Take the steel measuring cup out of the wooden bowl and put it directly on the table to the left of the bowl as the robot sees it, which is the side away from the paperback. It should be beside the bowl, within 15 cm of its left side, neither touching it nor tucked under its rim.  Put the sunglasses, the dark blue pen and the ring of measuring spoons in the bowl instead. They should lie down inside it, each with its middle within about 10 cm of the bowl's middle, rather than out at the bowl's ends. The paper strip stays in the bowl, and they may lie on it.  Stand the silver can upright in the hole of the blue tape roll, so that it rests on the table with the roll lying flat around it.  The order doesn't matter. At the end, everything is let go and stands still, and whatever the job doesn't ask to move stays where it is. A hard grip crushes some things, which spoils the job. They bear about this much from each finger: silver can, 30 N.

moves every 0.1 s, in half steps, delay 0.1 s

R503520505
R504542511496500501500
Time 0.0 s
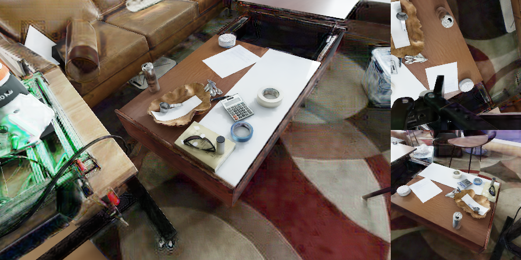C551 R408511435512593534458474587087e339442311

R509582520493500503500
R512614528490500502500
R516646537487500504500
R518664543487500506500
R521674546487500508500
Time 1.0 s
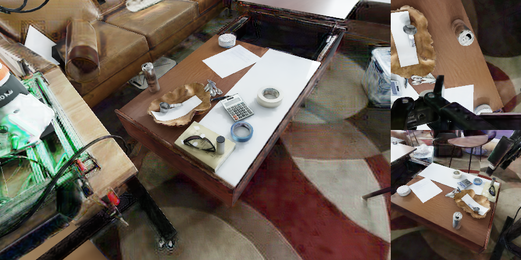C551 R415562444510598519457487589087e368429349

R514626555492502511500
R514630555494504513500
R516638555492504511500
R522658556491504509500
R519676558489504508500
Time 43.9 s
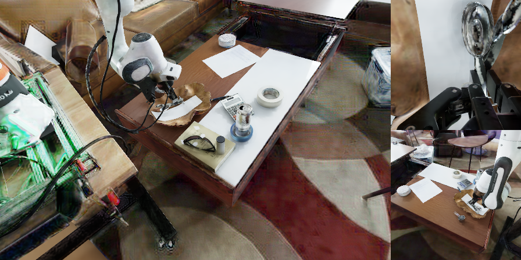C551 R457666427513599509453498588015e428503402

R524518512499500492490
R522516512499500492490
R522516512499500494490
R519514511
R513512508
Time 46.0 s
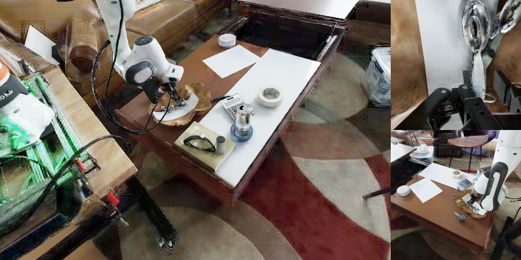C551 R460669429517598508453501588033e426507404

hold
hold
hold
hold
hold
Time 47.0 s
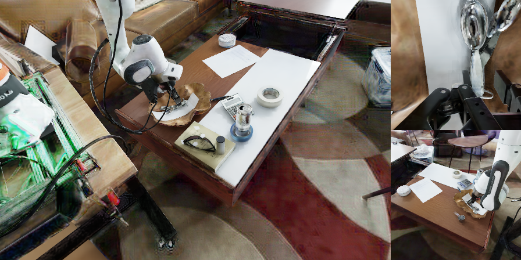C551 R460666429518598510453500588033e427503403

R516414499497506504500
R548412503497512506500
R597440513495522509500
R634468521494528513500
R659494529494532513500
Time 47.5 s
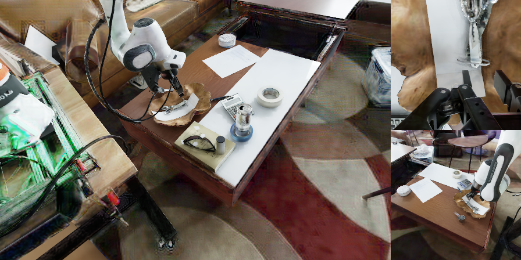C551 R470653430515599508459499591033e428493401

R672514541494534511500
R661526543496534510500
R650536548497532508500
R619544545497526506500
R595546539497522506500
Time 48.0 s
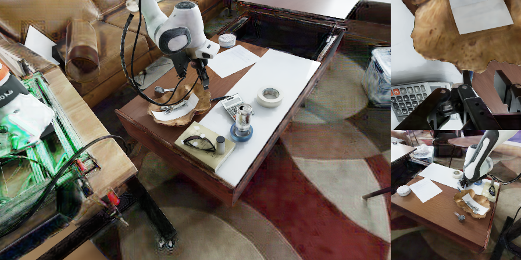C551 R498650435509600503476499597033e432496397

R560542532497516504500
R534536526498510502500
R515528521498508500500
R507524517498506500500
R504518515498506500500
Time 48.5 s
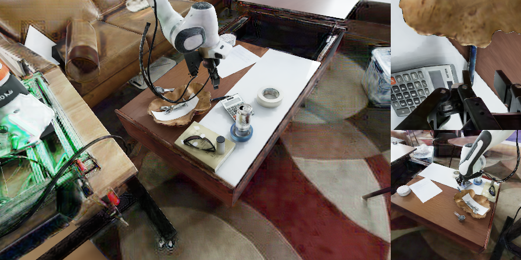C551 R505654437508600503480499598033e434504397

R502516512498506500500
R502512510
R503508509
R501504506
hold
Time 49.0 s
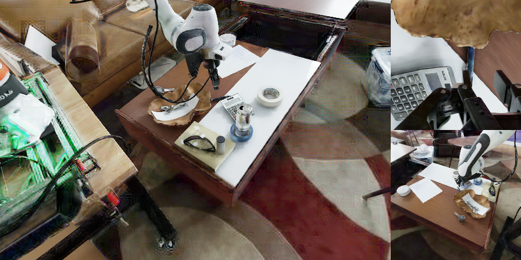C551 R506656439508600502482499598033e433507397

hold
R501498496
R501498496
hold
hold
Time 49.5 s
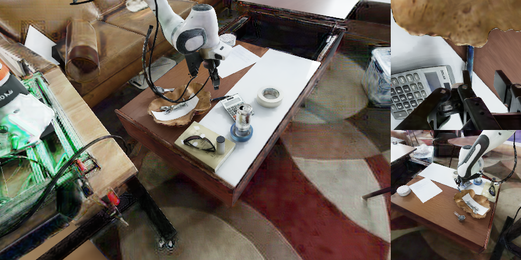C551 R506656439509600502482500598033e433508398

hold
R500518500
R500538500500496502500
R504562501
R508574501
R514574504
R516566504
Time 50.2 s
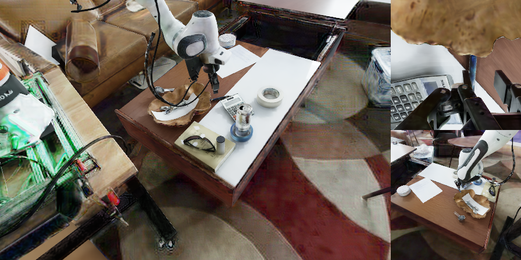C551 R505664438507600501481501598033e433514398

R515546506
R515536506
R515530506
R514526504
R514526502
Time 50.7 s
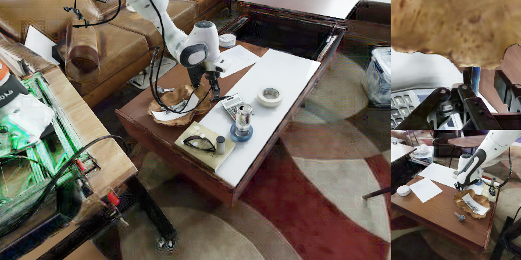C551 R506671439508600501481500598033e433523396

R512526502
R512526502
R510526500
R510520500
R510514498
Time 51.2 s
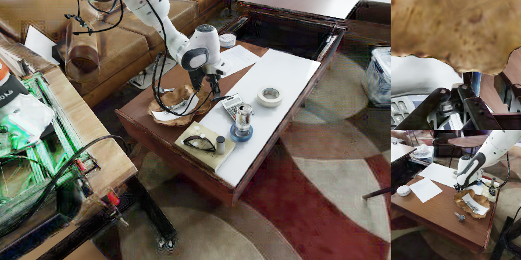C551 R506675439507600501481500598033e432528395

R510508498
R509504497
R509504497
R507504497
R504504499
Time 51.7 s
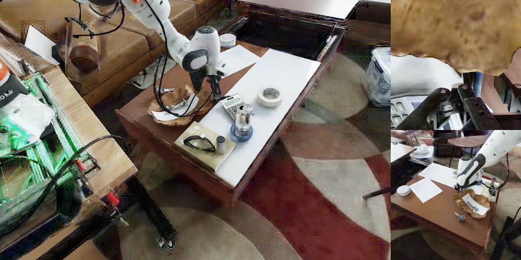C551 R507675439508600502481500598033e432529395

hold
hold
hold
hold
hold
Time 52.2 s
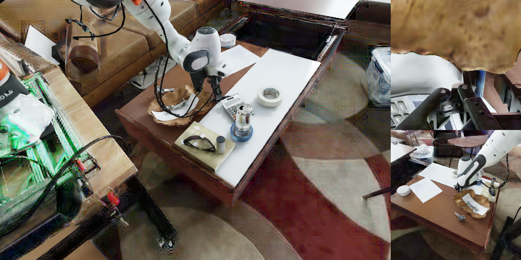C551 R508676439508600501481500598033e432530394

hold
hold
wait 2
R498498498500500500466
R500498498500500500466
R500498498500500500469
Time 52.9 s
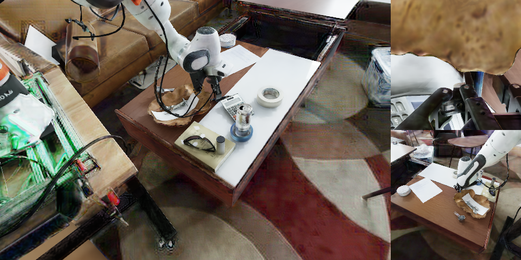C551 R507676439508600502481500598020e432530394

R500498498500500500479
R498498498500500500490
R498498498500500500492
R498498500500500500492
R498498500500500500492
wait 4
R512494516
R523488532
R537482550
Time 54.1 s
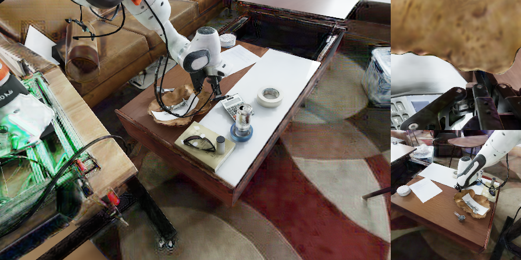C551 R508676440508600502481500598008e432530394

R547482562
R541460551
R531440535
R514422516
R501402504
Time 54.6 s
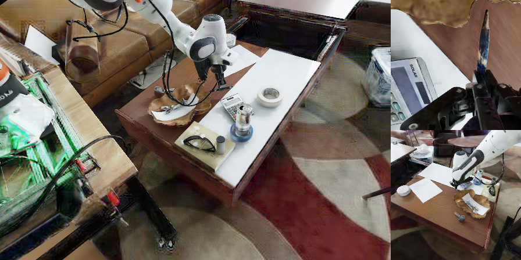C551 R514667448508600503481498598008e433530394

R492420497
R487446494
R485474492
R485492490
R491500491
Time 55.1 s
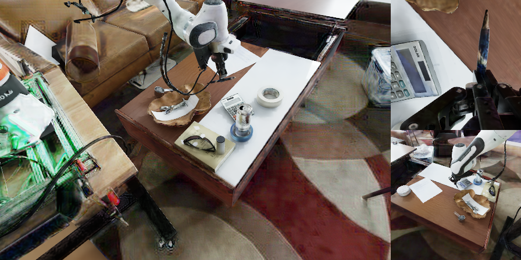C551 R514656449507600502482499598008e433519397

R495500495
R500496498
R502494500
R504494501
R504496501
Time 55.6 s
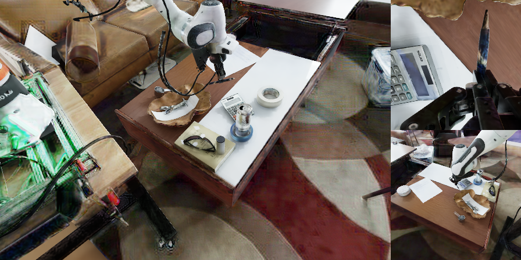C551 R513656449508600501481500598008e433518397

hold
hold
hold
R498502502
hold
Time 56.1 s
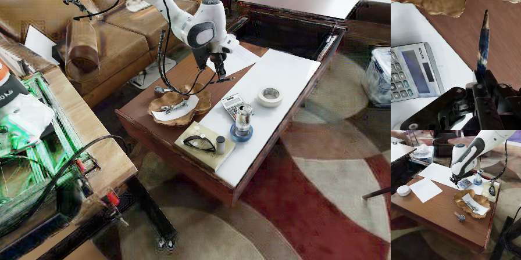C551 R513656448508600501481501598008e433517398

hold
R481502493500496500492
R462502484500492500492
R428498467500486500492
R398494454502480502492
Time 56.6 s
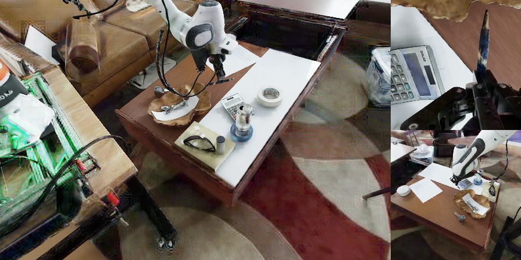C551 R511657446509600501477501597008e432514398

R366488439502476502492
R345480427499472504492
R334474420499470504492
R331470417499468504492
R332470419501468504492
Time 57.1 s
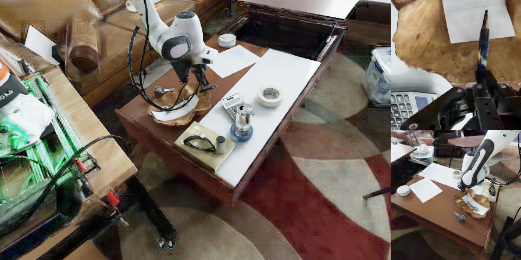C551 R489659436510599503463501593008e431503400

R338472422501468504492
R368496437501474504492
R400520454503478505492
R445536479504486503492
R478544501506492503492
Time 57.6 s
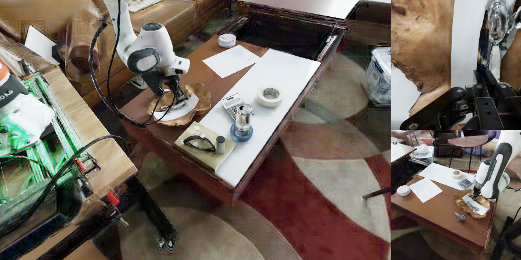C551 R461660420508600502447503585008e430495399

R500548514506496501492
R509550522506498501492
R514540525508498501492
R516532527508500501492
R516524527508500499492
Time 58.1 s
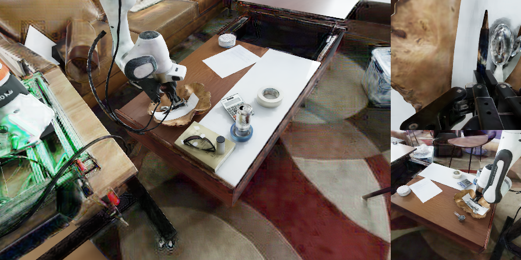C551 R459665418507600501446503584007e431499399

R514518526508500499492
R512516528508500501492
R510516526506500501492
R511516522
R508512513
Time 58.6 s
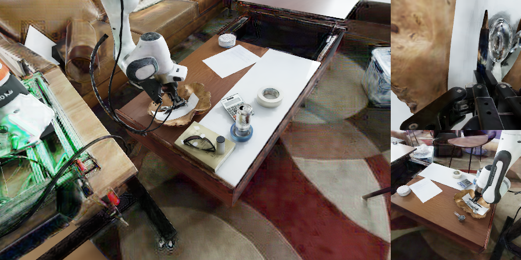C551 R461666421507600504446501584007e432500398

R503508507
R500504502
hold
R496498499
R496496499
